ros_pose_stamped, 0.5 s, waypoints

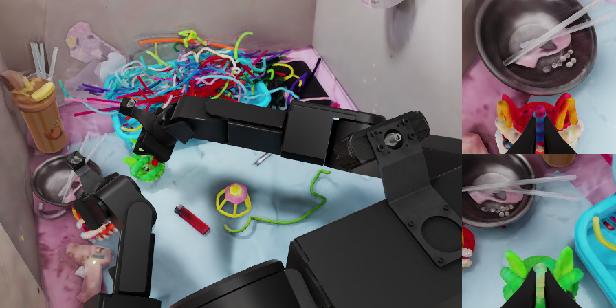R 569 157 89, 42 53 -74, 79 -62 0, 7. L 495 283 64, 60 22 -77, 35 -94 0, 7. Camera -147 288 929, 57 -28 -77, -43 -90 0
right_pose: {position: {x: 0.5687, y: 0.1573, z: 0.0891}, orientation: {x: -0.839, y: -0.406, z: -0.326, w: 0.160}}
right_gripper: {position: 0.0072}
left_pose: {position: {x: 0.4945, y: 0.2827, z: 0.0644}, orientation: {x: -0.925, y: -0.166, z: -0.336, w: 0.061}}
left_gripper: {position: 0.0067}

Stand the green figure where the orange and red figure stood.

right_pose: {position: {x: 0.5701, y: 0.1746, z: 0.0721}, orientation: {x: -0.807, y: -0.478, z: -0.296, w: 0.178}}
right_gripper: {position: 0.0016}
left_pose: {position: {x: 0.4844, y: 0.2681, z: 0.1002}, orientation: {x: -0.916, y: -0.157, z: -0.364, w: 0.060}}
left_gripper: {position: 0.0000}
